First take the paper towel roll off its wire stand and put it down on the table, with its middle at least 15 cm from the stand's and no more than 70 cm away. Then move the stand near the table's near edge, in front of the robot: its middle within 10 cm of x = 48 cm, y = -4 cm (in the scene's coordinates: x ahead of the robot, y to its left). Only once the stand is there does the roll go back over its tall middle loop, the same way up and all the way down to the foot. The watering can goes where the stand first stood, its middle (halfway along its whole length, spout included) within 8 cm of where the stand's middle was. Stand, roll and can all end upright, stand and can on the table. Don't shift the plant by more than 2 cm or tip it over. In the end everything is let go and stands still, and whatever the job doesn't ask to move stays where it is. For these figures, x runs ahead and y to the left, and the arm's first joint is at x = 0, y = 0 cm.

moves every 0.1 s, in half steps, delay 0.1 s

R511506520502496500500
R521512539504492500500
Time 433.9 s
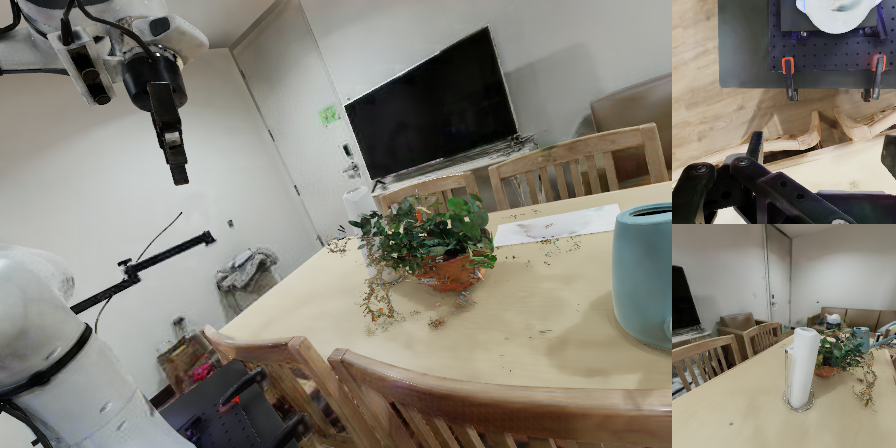C513 R445491367489595471448520583083e355430321

R539522575508486498500
R552530604510478498500
R565536630514472499500
R574538645516466499500
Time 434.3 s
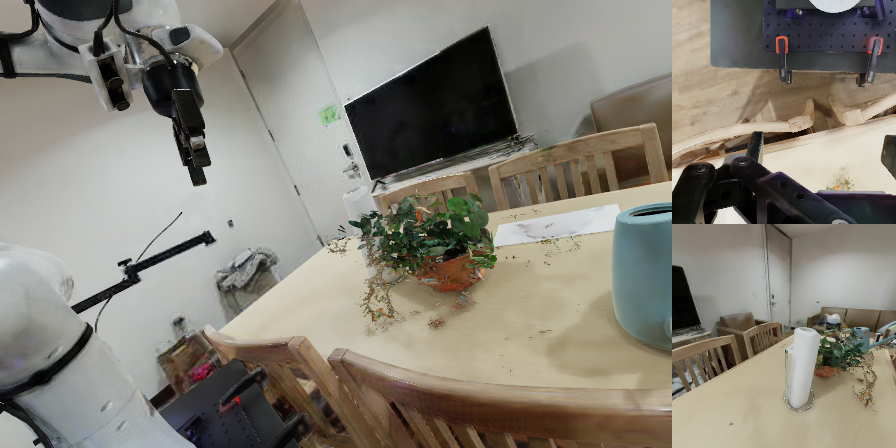C513 R451495378494597475443518580083e361427323

R580538655518464499500
R582536659520462499500
R582536661522462499500
R582536661524460499500
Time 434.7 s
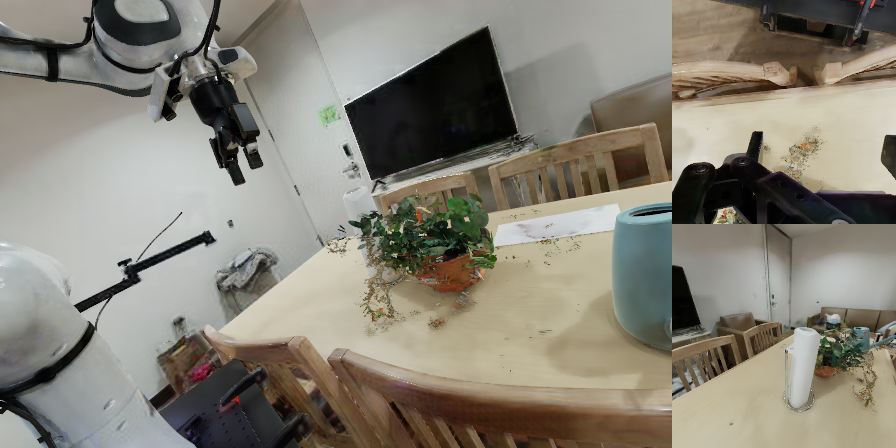C513 R463502400500599484430512570083e374422331

R582538661526462499500
R582538661526462499500
R584538661526462499500
R584538661526462497500
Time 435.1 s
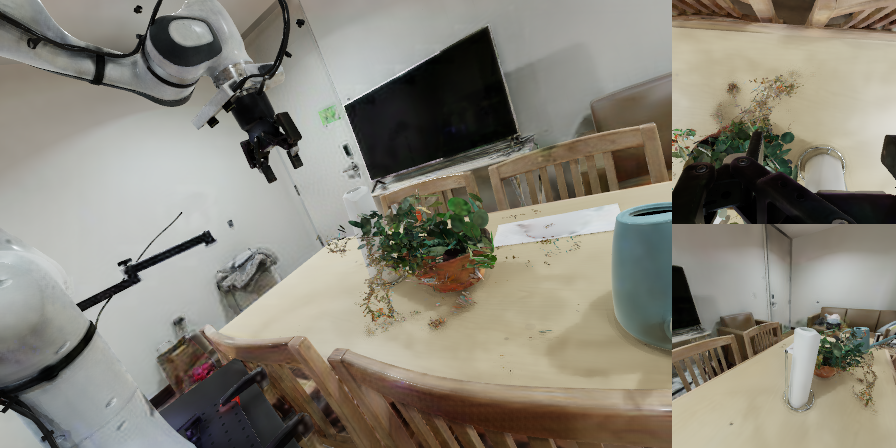C513 R474508423505600497418505557083e387419341

R586540661526462497500
R586540661524460497500
R586542661524460497500
R588542663522460497500
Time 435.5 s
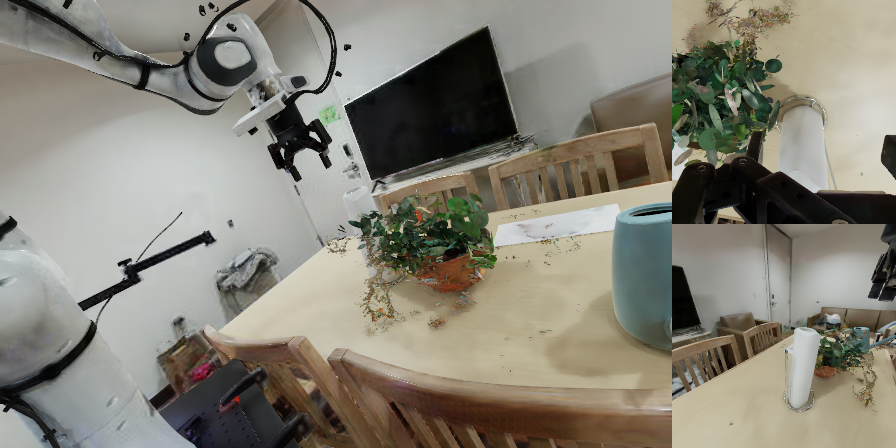C513 R485515444507599511409502542083e400421352

R584538653520464497500
R579536643516468497500
R567528622512474498500
R554522606510478500500
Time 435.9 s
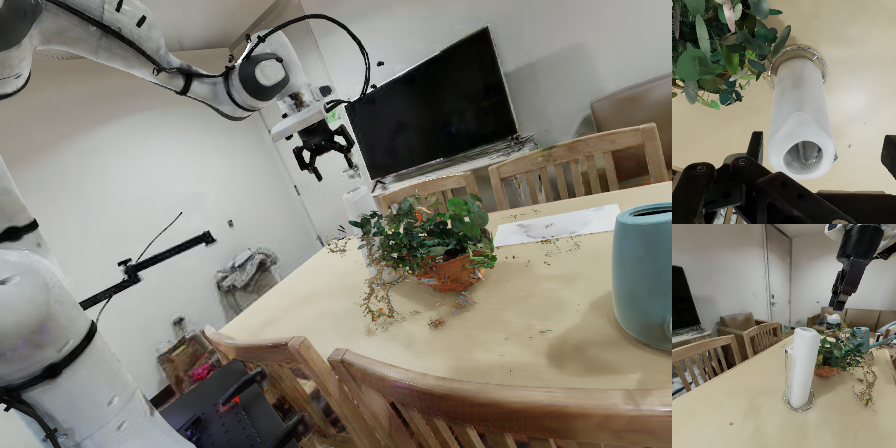C513 R496521463506598519404501527083e412425364

R539512581508484500500
R528504563508488500500
R520498541506492500500
R511496530506494500500
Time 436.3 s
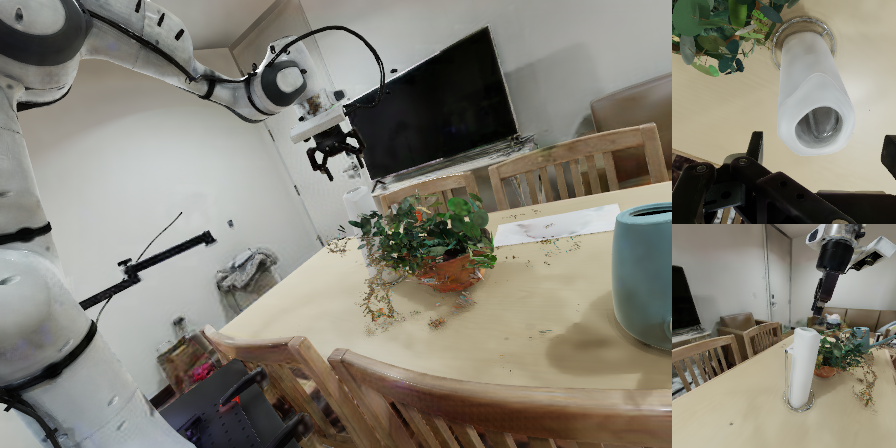C513 R500524471505598521403500522083e419429370

R507494520504496500500
R503494516504496500500
R503496516
R501496514
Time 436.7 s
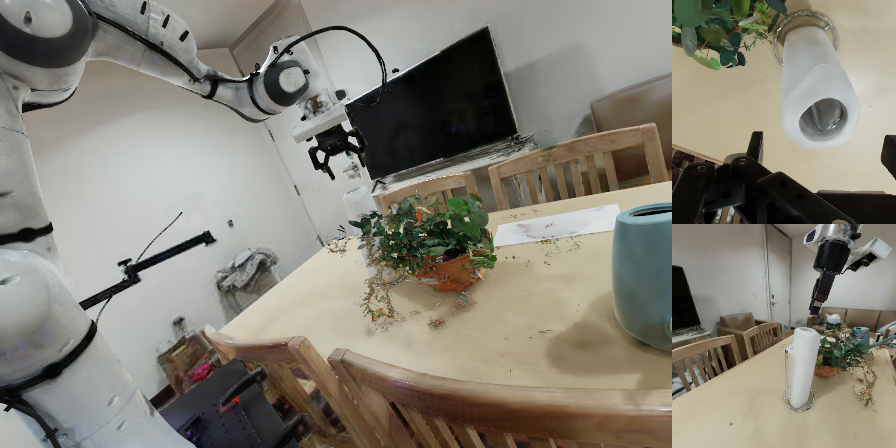C513 R501523472505597522402500522083e420430371

R502498512
R502500510
R502500506
hold
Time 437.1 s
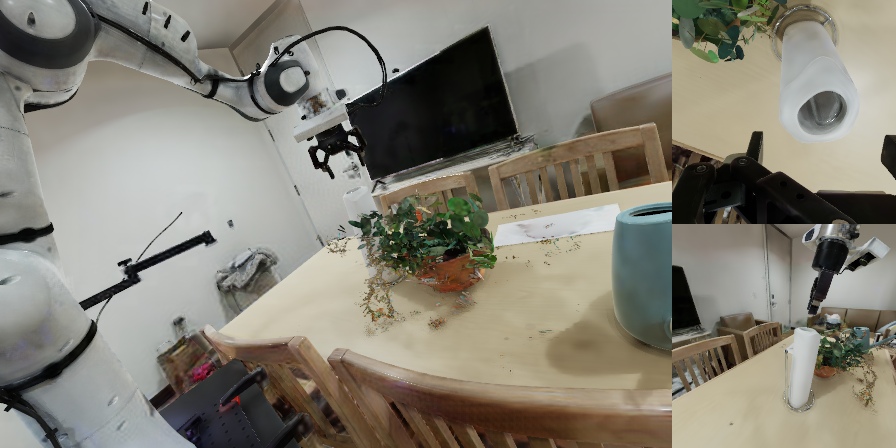C513 R501523474505597523402500520083e420430371

hold
hold
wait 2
R494510504502500504500
R488522512506500508500
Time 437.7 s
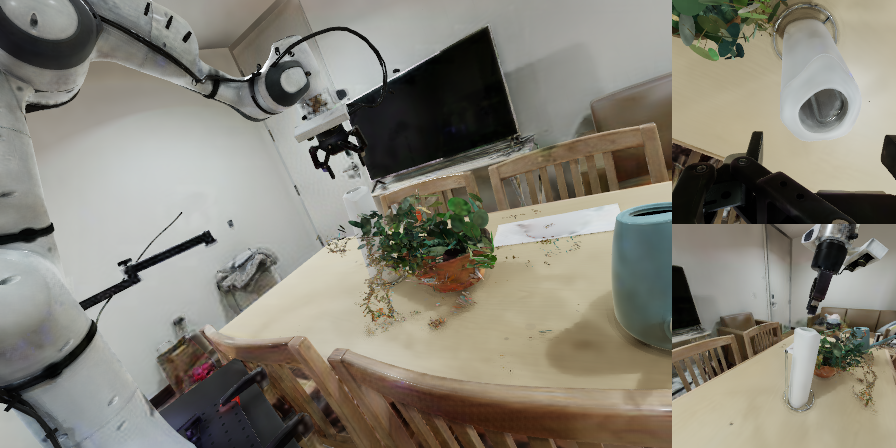C513 R501523474505597524402500520083e420431372

R486548513506500508500
R490572510504500508500
R494586502
R496590496
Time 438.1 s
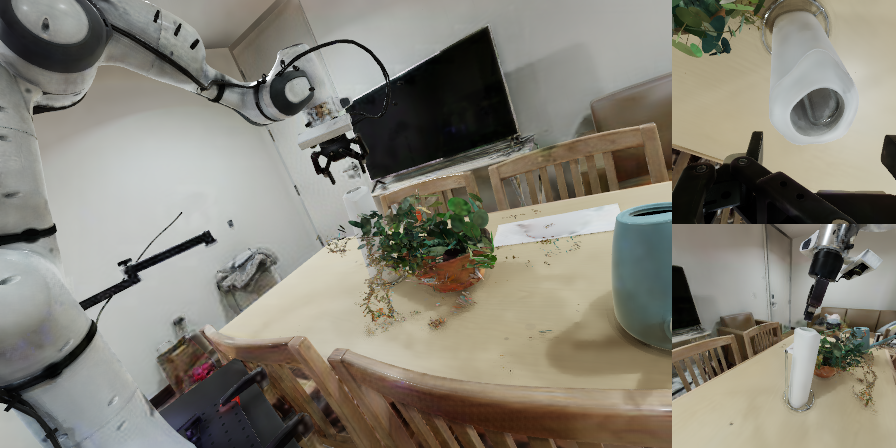C513 R499531477501596527402495520083e422433374

R496576492
R496558490
R496534490
R496520490
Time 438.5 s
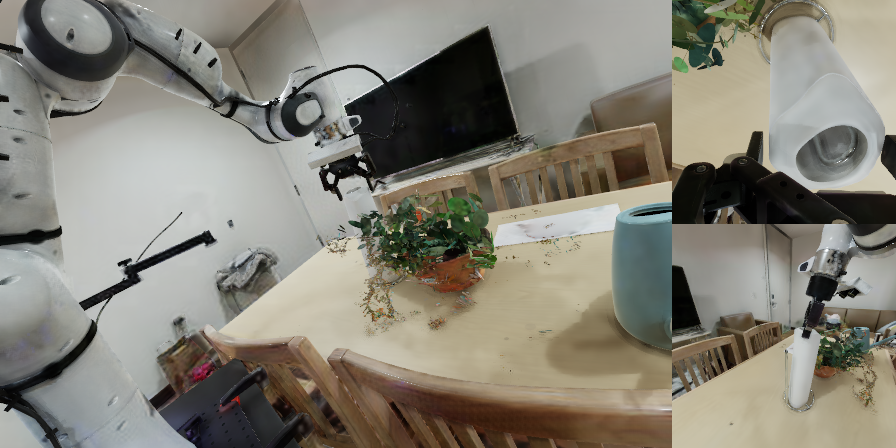C513 R499541478500596526402495520083e425436376

R496508488
R496504488
R496502488
R496502488
R494502488
R494502488
R496502488
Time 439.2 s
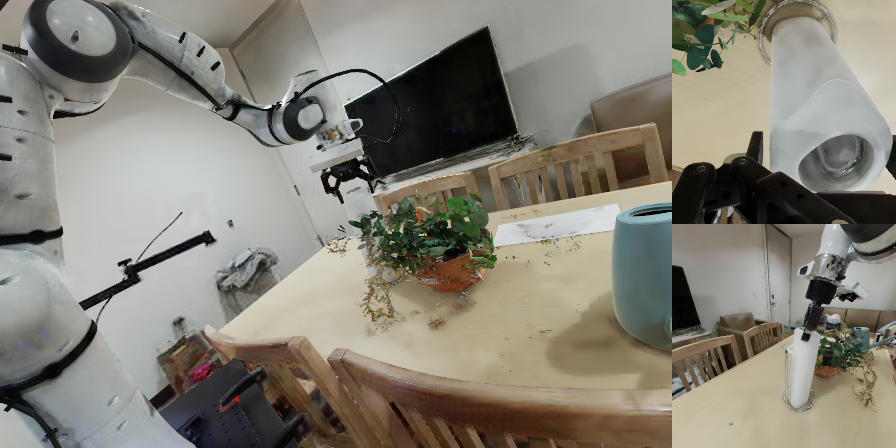C513 R499542478500596526402495520083e426436377

R496498488
R496496492
R496494494
R496492496
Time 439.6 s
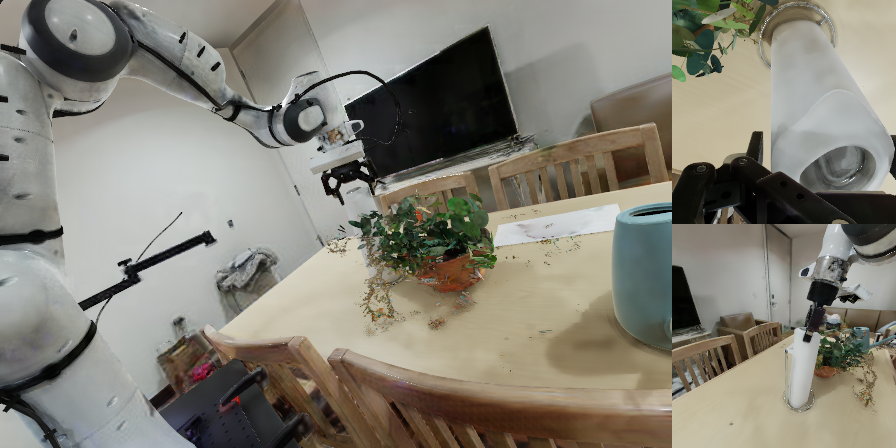C513 R499543477500596527402494520083e426436376

R496494498
hold
hold
hold
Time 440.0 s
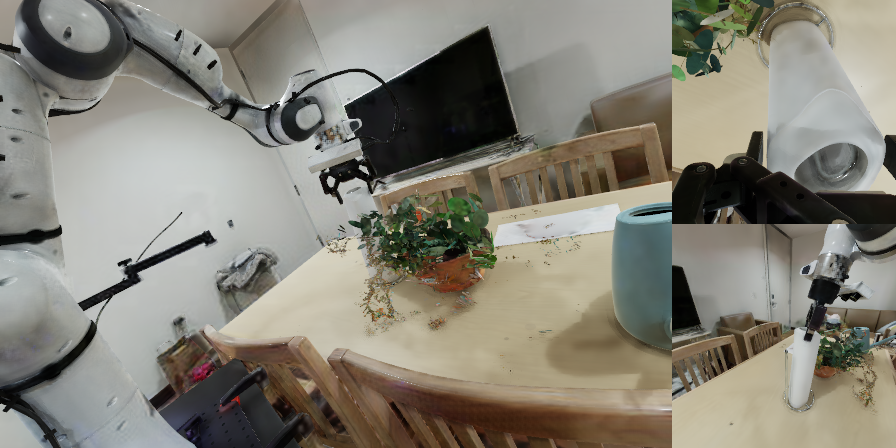C513 R499542476500596527402495520083e425435376

hold
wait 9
R502502502500500500460
R502502502500500500460
R502502502500500500460
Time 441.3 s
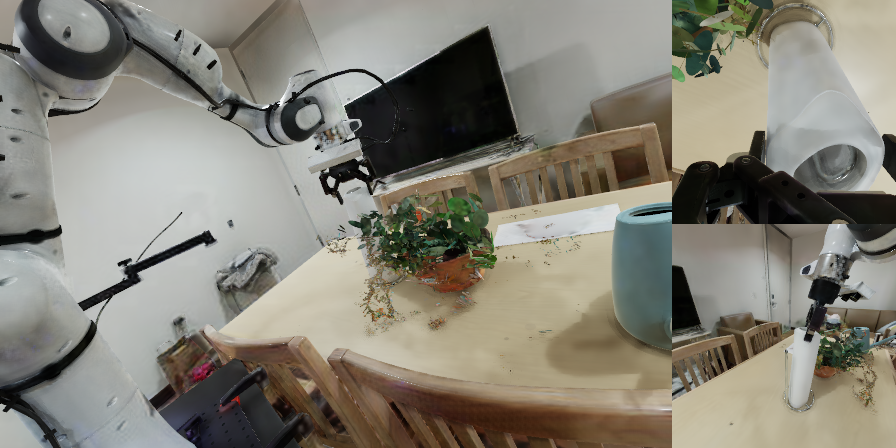C513 R499542476500596527402495520071e425435376

R502504500500500500460
R500506500500500500460
R500506500500500500460
R500506500500500500460
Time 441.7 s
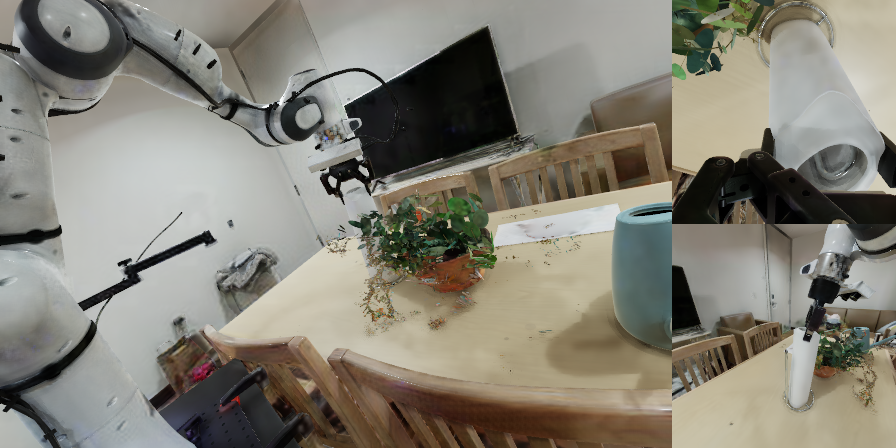C513 R499542476500596527402495520067e425435376

R500506500
R500506500
R500506500
R500506500
R500492500498500498490
R498478502494500498490
R496450504490500494490
R494422508486500493490
R494384508486500493490
R496356506488502494490
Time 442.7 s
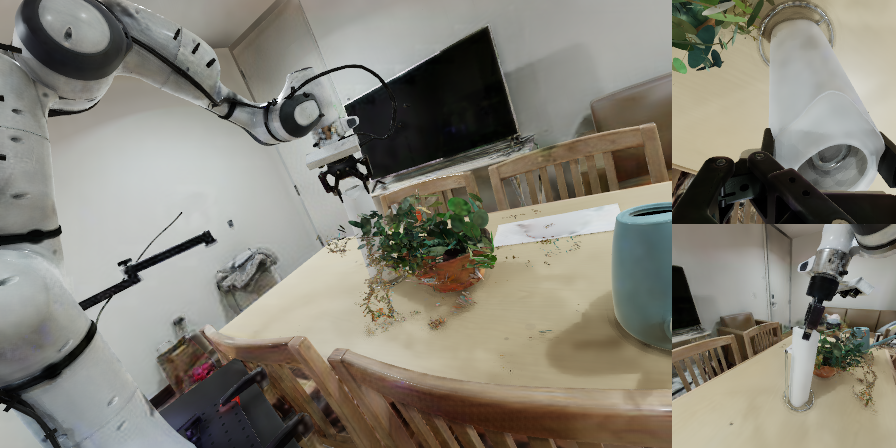C513 R498537478502597524402497518067e424434375

R498338498492504496490
R500332492492506496490
R502334488492506496490
R502338488492506496490
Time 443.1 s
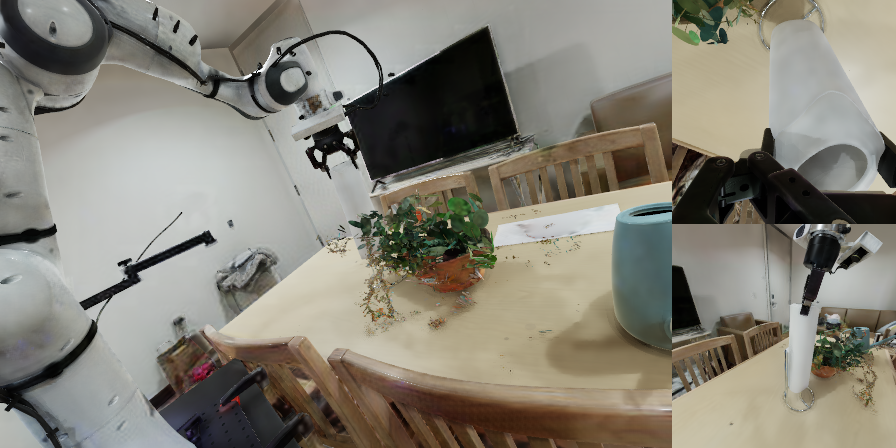C513 R497516480502597523402498518067e421432373

R502340490494506496490
R502342492494506496490
R500342492494506496490
R500342492494506496490
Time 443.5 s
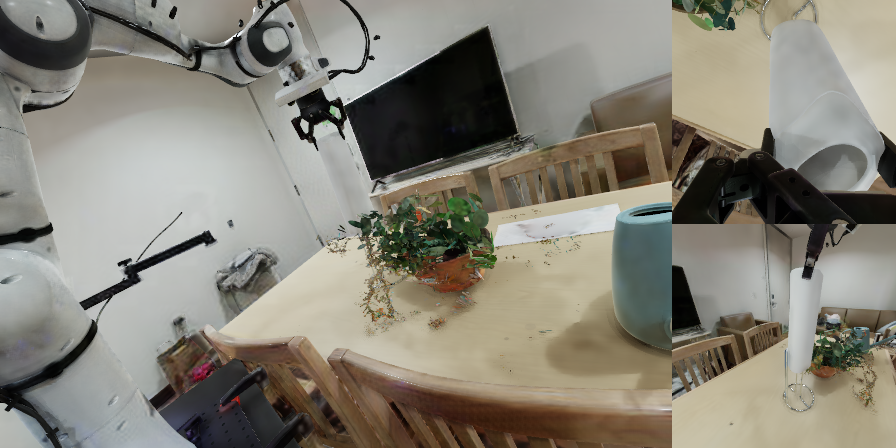C513 R497495480502597523402498517067e419430372

R502342492494506498490
R502342492494506498490
R506364496494506496490
R508388500494508496490
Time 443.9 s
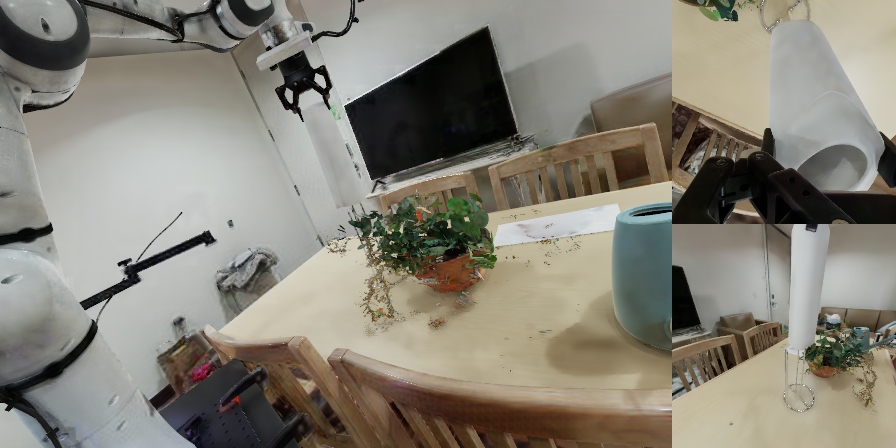C513 R496474479502597523401498517067e419431372

R510430502492508496490
R510460502492508498490
R510480500494508498490
R510484498494508496490
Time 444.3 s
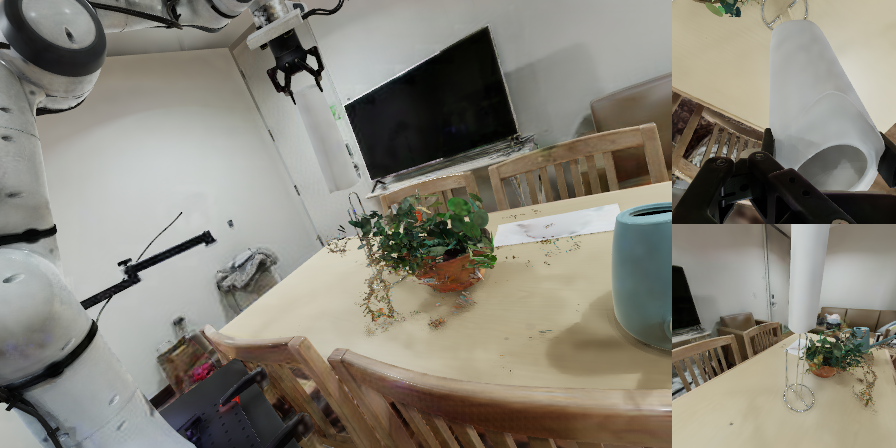C513 R496468480501597523401498517067e421433375

R506482494494508496490
R504478490494508496490
R502478492496506496490
R502482494
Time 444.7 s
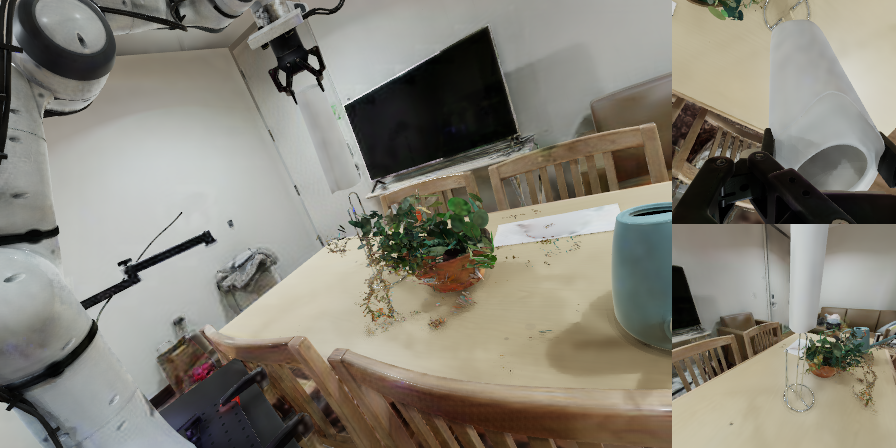C513 R497466480503598521402499519067e422434376

R502492496
hold
R502504500
R502506500
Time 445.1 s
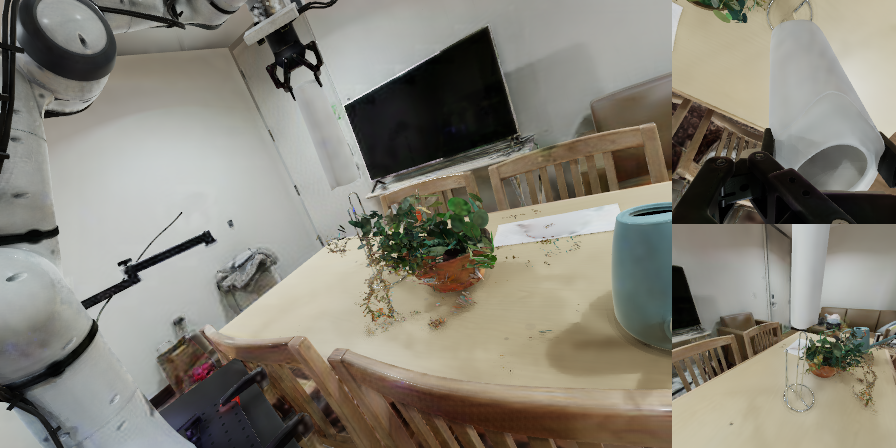C513 R497465479504598520402500520067e422434377

hold
hold
hold
hold
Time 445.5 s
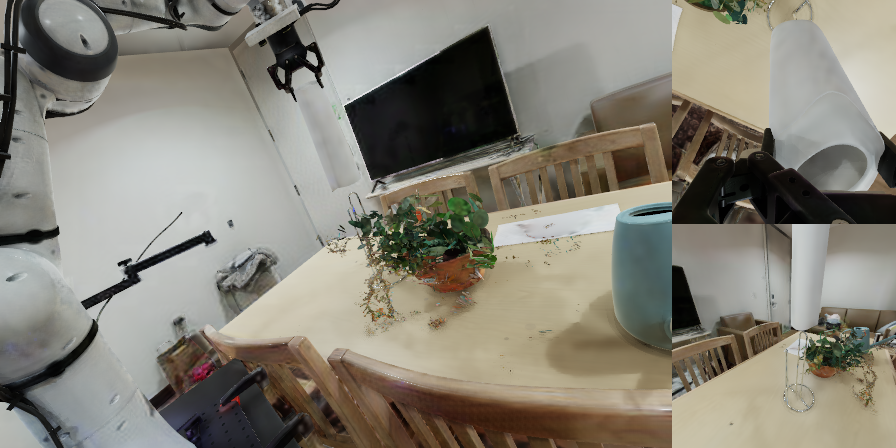C513 R497466479504598520402500520067e421433376

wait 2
R483496485
R469494471
R444500448
R425508431502498500490
R409534419
R399558412
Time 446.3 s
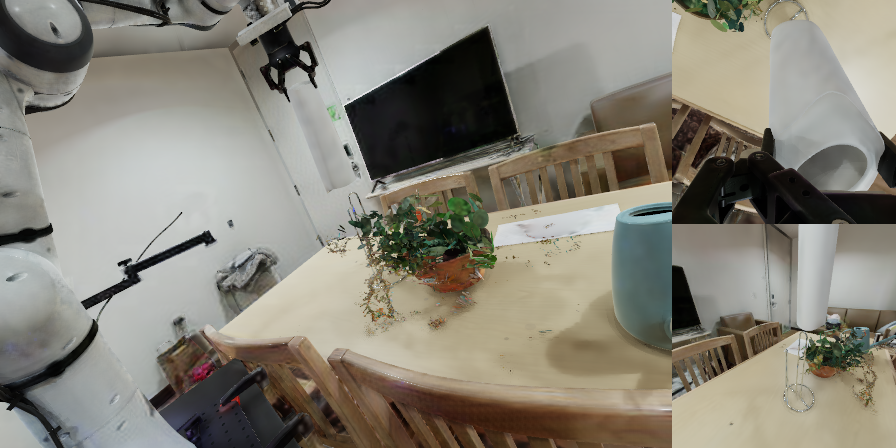C513 R492465475504598519402500520067e417430371

R399596412504496502490
R401622414504494502490
R407644423504492502490
R413654431504490502490
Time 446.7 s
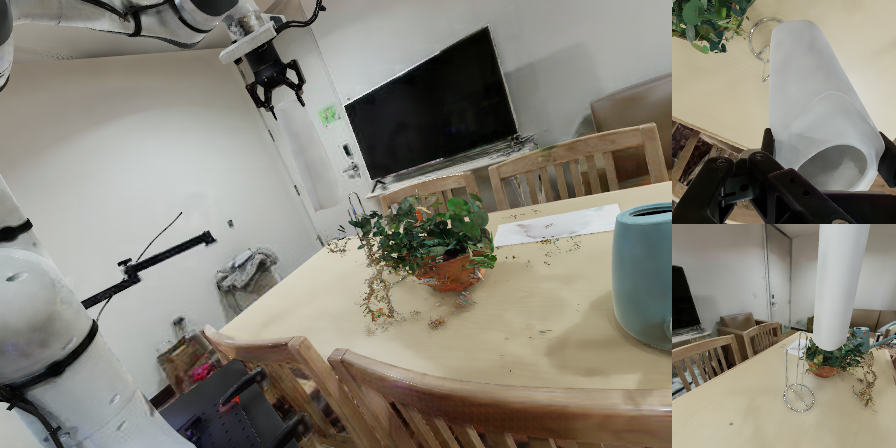C513 R481475466503598519402500519067e405422359

R420658441506488500490
R424658449506488500490
R430656455506490498490
R434654458506490498490
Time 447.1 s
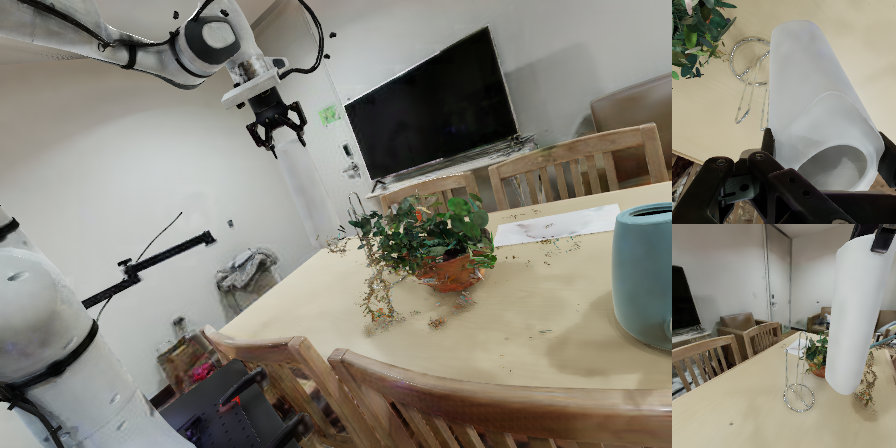C513 R471501459501598519401499515067e397420352

R439652462508492498490
R443650464508492500490
R451636468506494500490
R457622472506496498490
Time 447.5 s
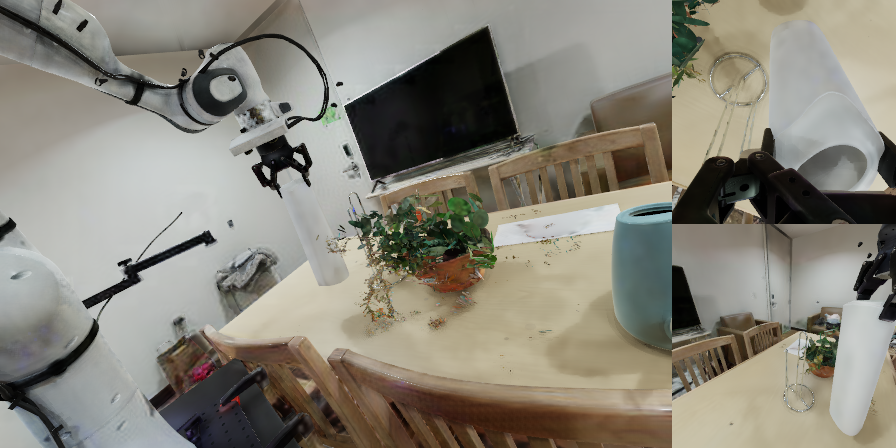C513 R465521456501598520401498512067e396420351

R467602479506496498490
R473588485506496498490
R482570491
R486556493
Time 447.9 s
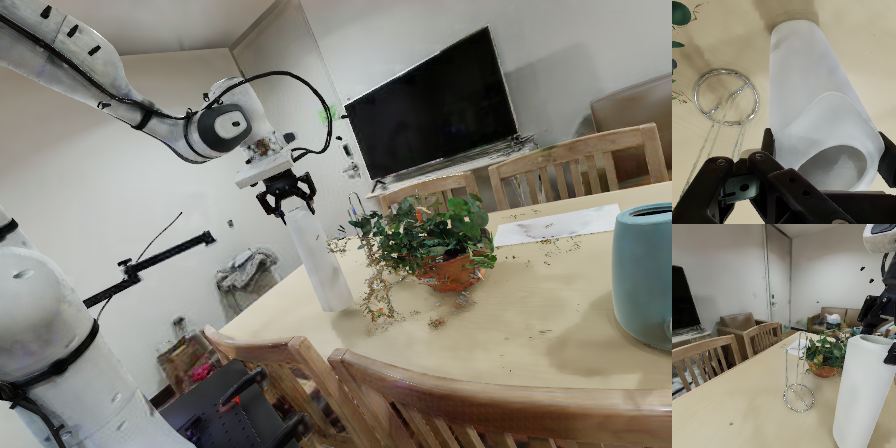C513 R461537453501598520401499511067e398420353

R490540496
R490530496
R490520498
R490514498
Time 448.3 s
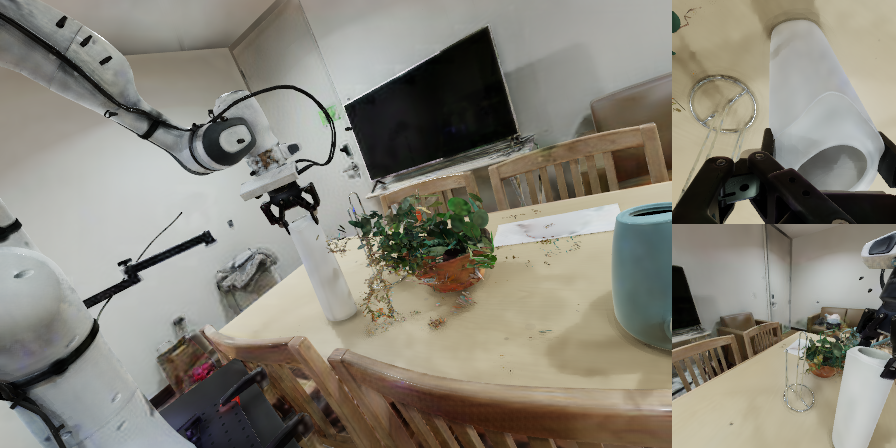C513 R461542453501598520401499511067e399420355

R490510496
R490508496
R490508496
R490508496
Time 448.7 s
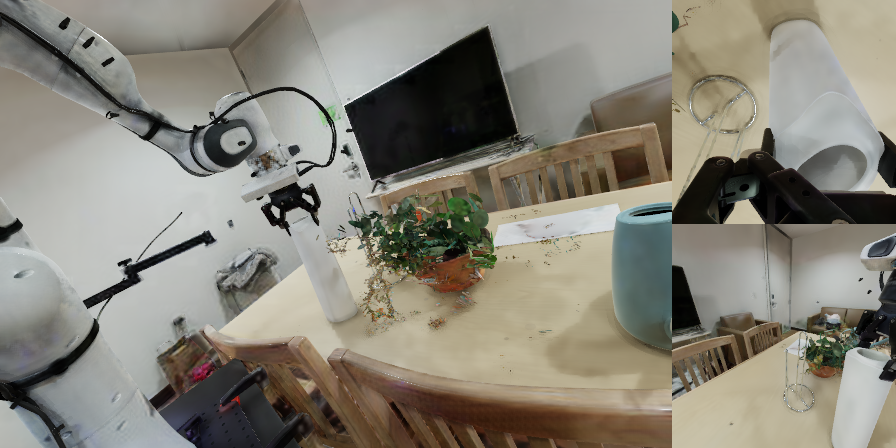C513 R460542453501598521401499511067e400421356

R492506494
R496504494
R500498494
R500498494
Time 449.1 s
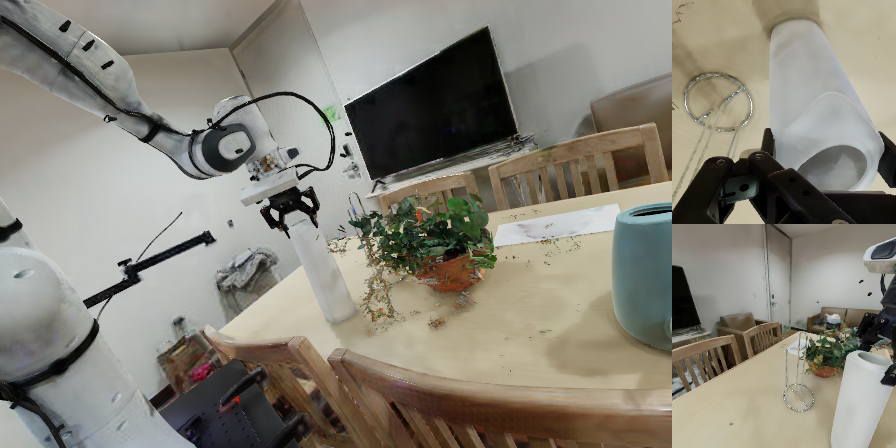C513 R459543453501597522401499510067e399421356

R500498494
R500498494
R500498496
R502498496
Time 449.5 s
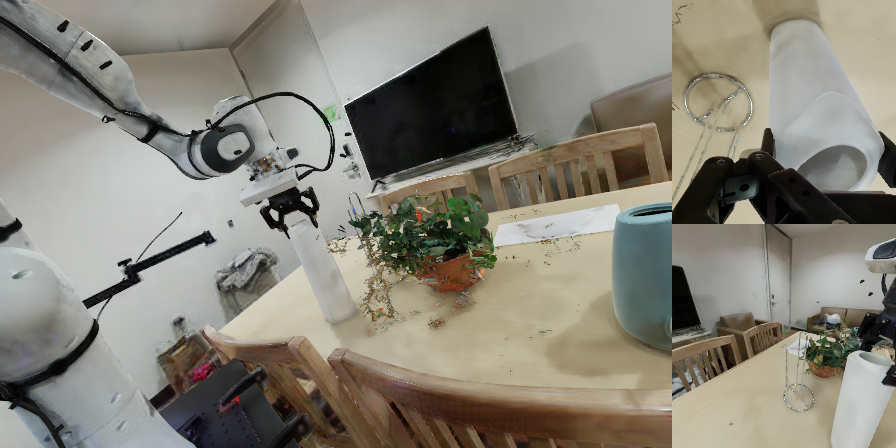C513 R459543452501597522401499510067e399420355

hold
hold
hold
hold
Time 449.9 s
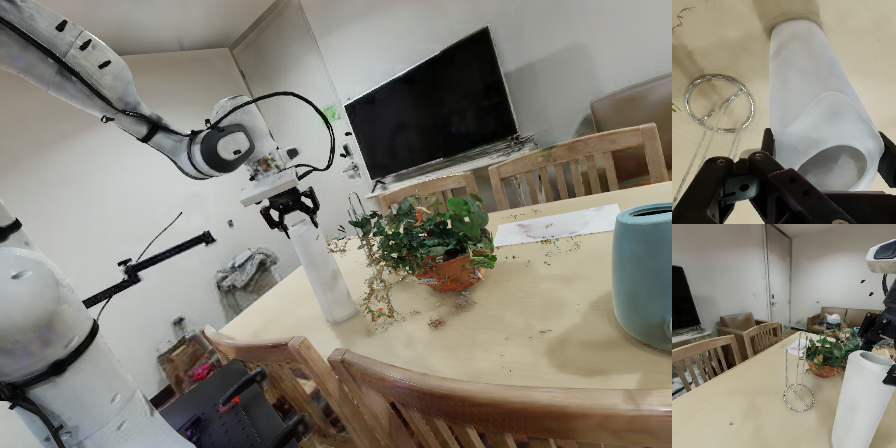C513 R459543452501597522401499510067e399420355

hold
R498498502498500500516
R498498502498500500516
R498496500498500502516
R500496500498500502511
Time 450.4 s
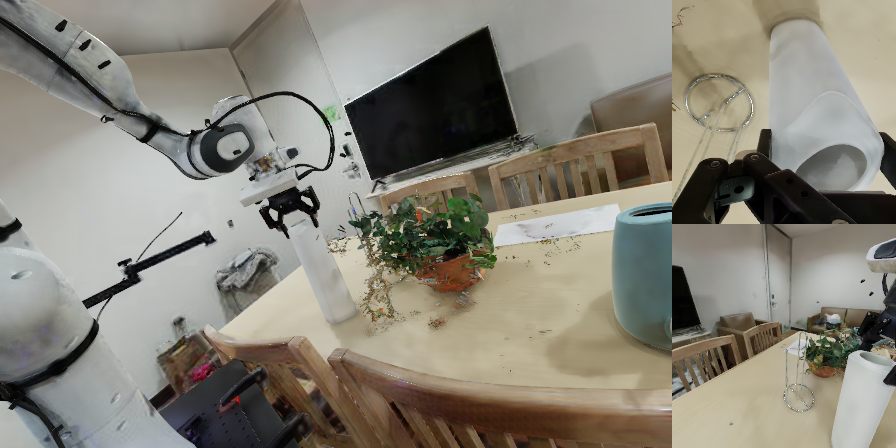C513 R459543452502597522401499510080e398420355

R500476500
R500458500
R504434502498496502500
R510418504496492500500
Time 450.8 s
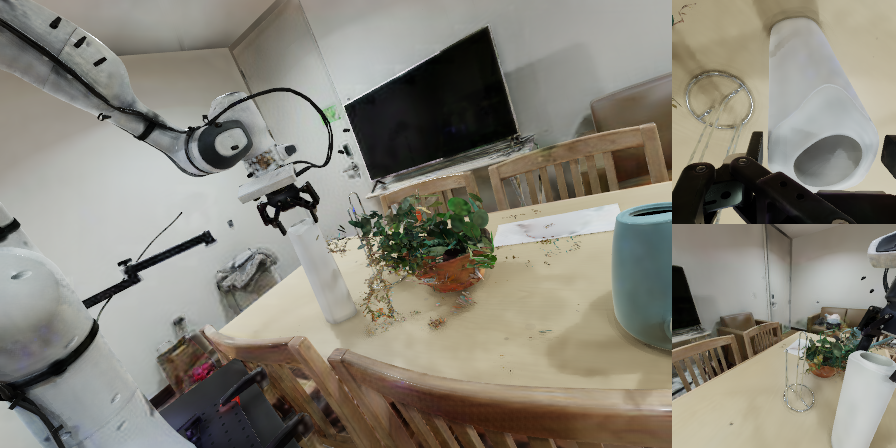C513 R459540452501597523400499510083e397420354

R531412517492480498500
R551416528488470498500
R580434549482458497500
R605454568478450497500
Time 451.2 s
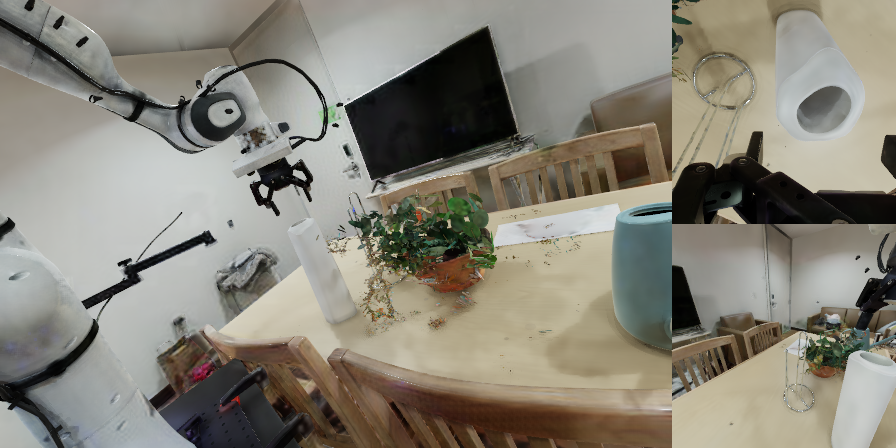C513 R462524455501598520400501497083e397420353

R627486585476442497500
R642514601472440497500
R644536601474444499500
R638546601476452499500
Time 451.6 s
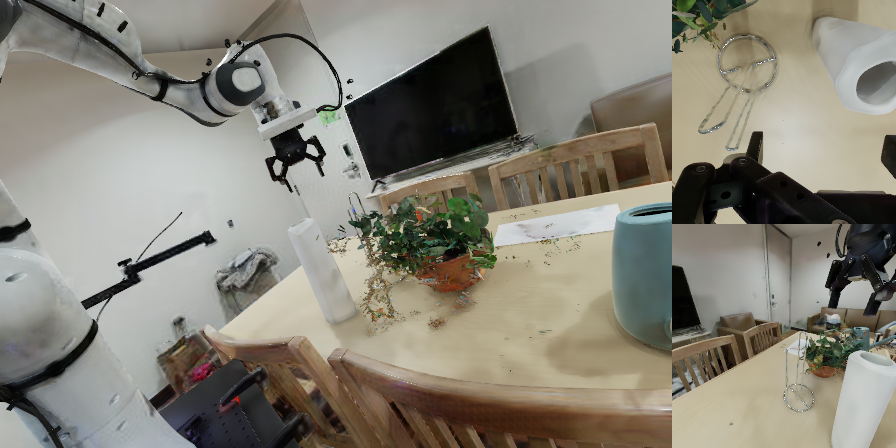C513 R475519464500599511404503471083e406423362

R619546586480460499500
R601542572484468499500
R576532553488478498500
R556524540490486498500
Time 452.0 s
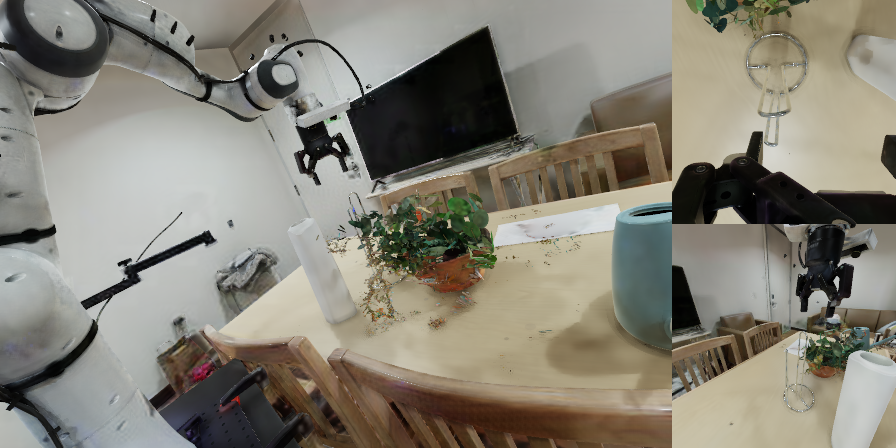C513 R491523475500600504413501451083e421433376

R537518527492492500500
R525516517492494500500
R516516511492496498500
R514518507494498498500
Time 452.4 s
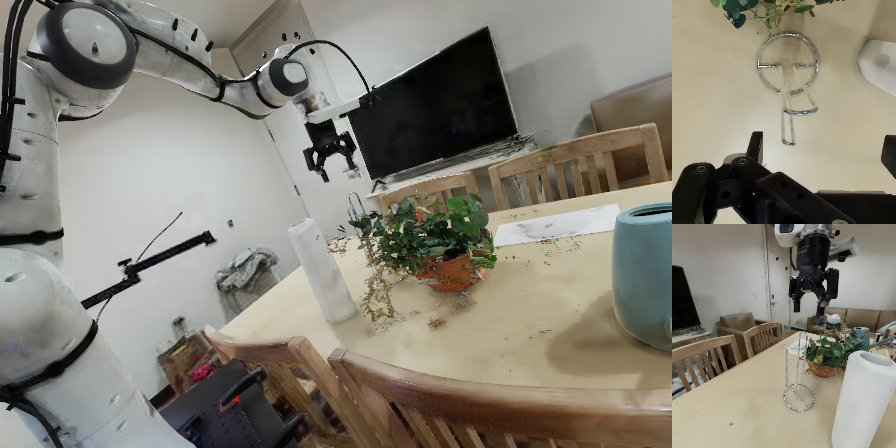C513 R494523478499600503415501448083e425437380

R510520508494498498500
R510520506494498498500
R508518508
R506514508
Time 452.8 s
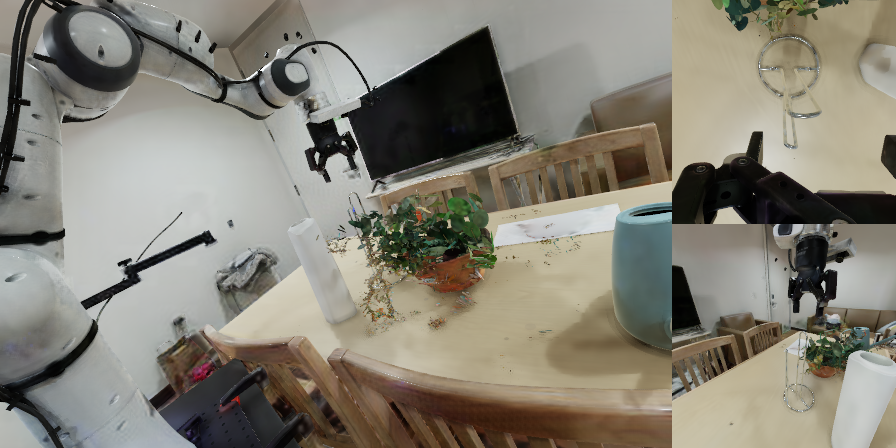C513 R495525478499600501415500447083e426439381

R504506504
hold
R502496496
R500496496
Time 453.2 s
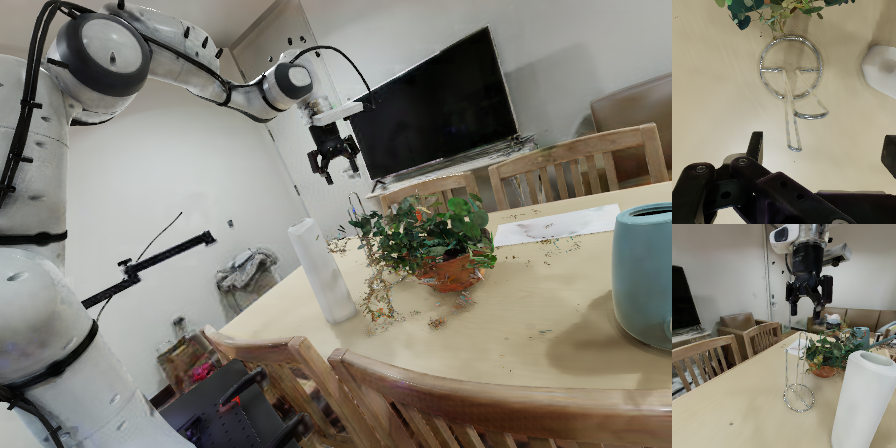C513 R496526479500600500415500447083e427440383

R498496496
R498498496
R496498496
R496498496
R496498496
R496498496
R496498496
R496498496
R496500496
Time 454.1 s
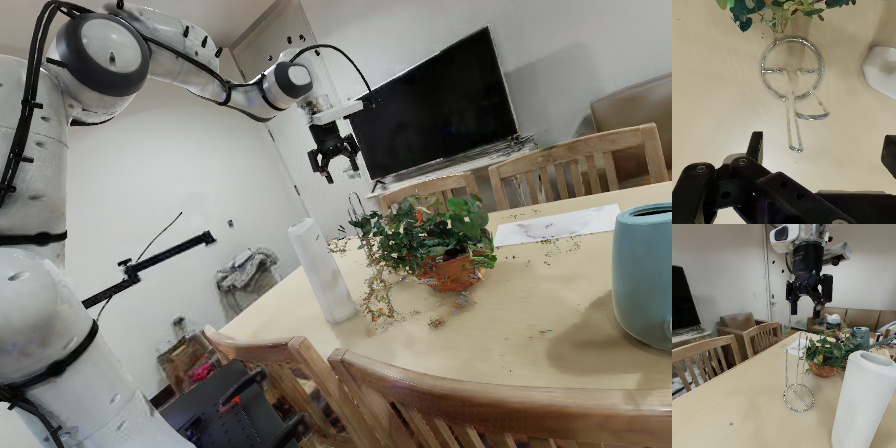C513 R496526479500600500415500447083e426440383

R496502496
R496502496
hold
hold
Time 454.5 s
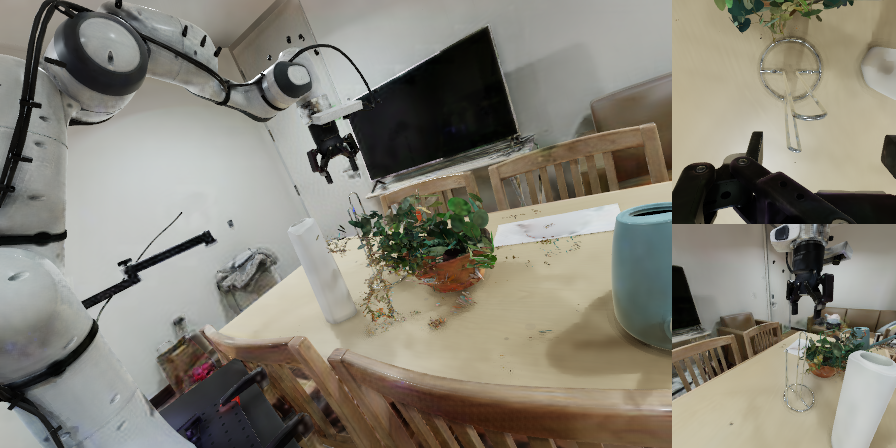C513 R496526478500600500415500447083e426440382

hold
hold
hold
R502500504
R504516504500500500483
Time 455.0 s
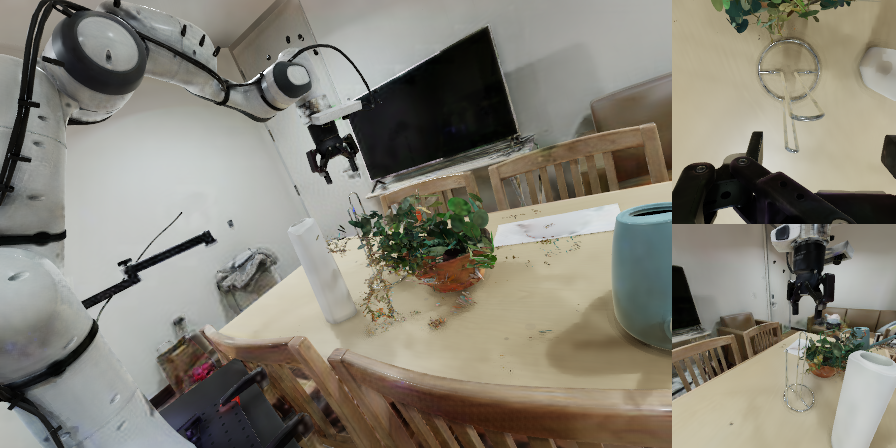C513 R495526478500600499415500447083e426439382

R504530504500500500483
R506554504502498500486
R508574508
R510580510502496500500
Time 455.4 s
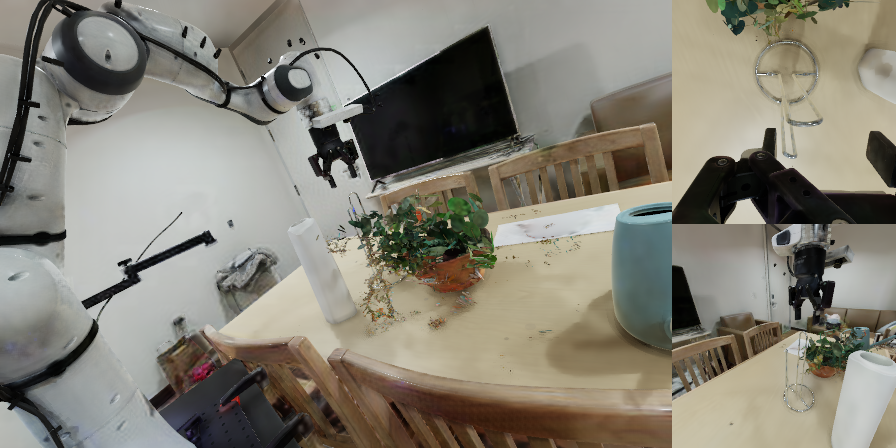C513 R495530477500600499415499447066e426440382

R512580510
R512564512
R514550511502494498500
R514532511502494498500
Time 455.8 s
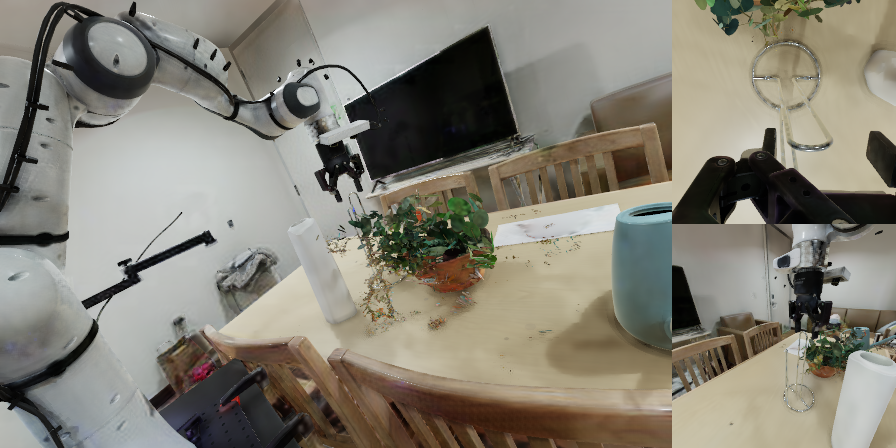C513 R495540477499600499415498447066e428442384

R514522511502494498500
R514514511504494498500
R514510509504494498500
R514510509502494498500
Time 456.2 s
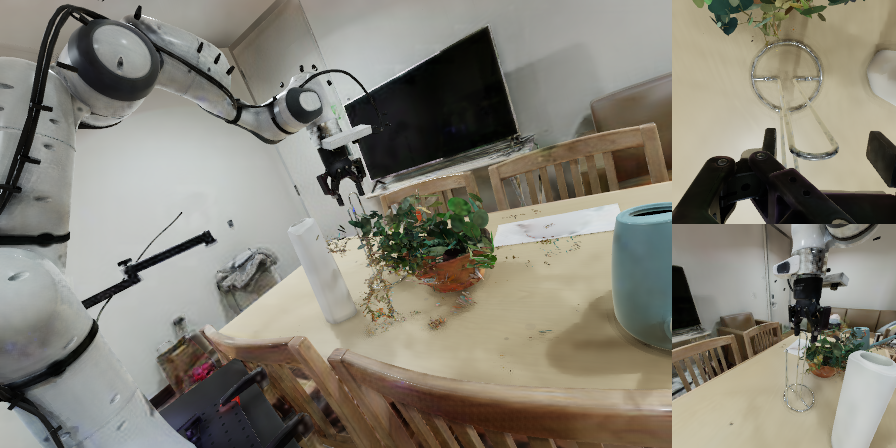C513 R495542477499600499415498447066e428442384

R512510508502494498500
R512510508502494498500
R512510508502494498500
R510508506
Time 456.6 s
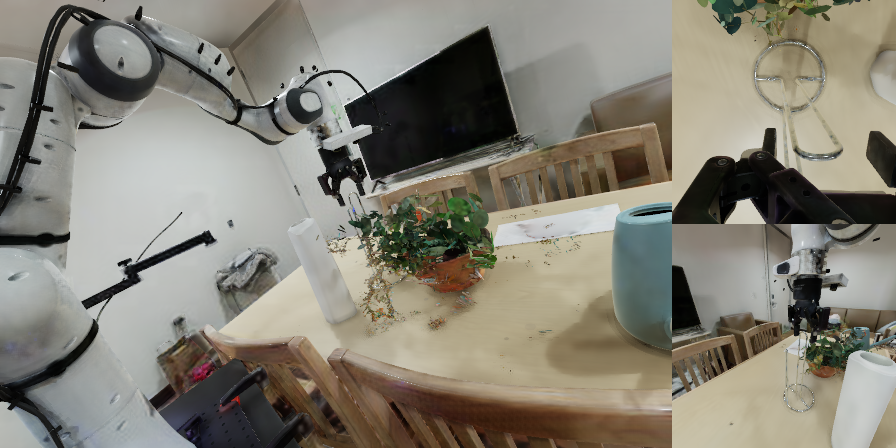C513 R496542478500600499416499446066e428442384

R506504506
R504500504
R502496506
R500496506
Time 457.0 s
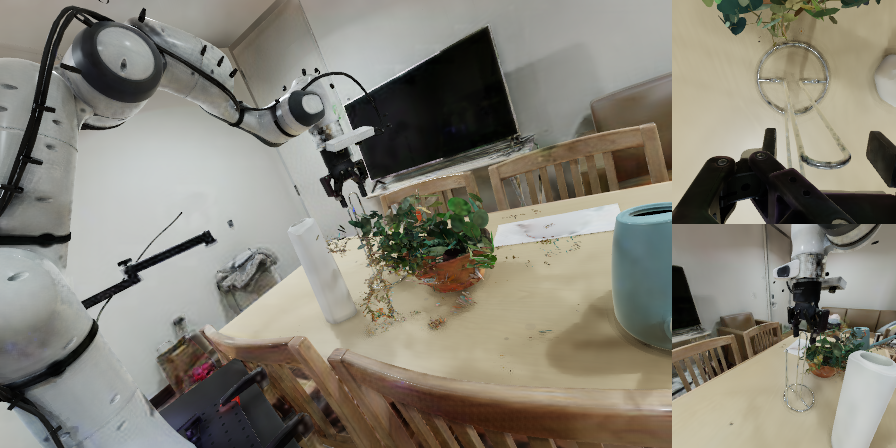C513 R497543478500600499416500445066e429443385

R500496506
R498498504
hold
hold
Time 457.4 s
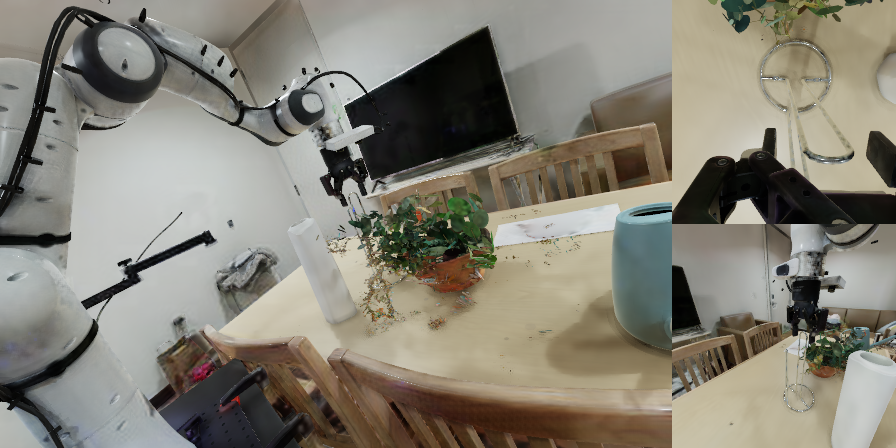C513 R497543479500600500417500445066e429443385

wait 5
R498500496
R498500496
hold
hold
hold
